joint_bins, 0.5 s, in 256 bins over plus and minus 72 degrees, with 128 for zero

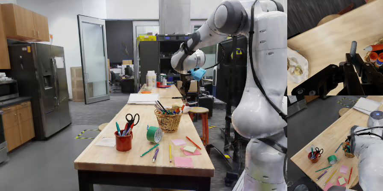R joints -22 3 -17 -118 -6 137 -43, 483 -408 208, 14 -27 -95, -12 95 -29, 8. Camera -50 657 421, 63 -76 -18, -77 -64 -1

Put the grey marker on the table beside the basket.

105 160 141 146 171 125 93 0
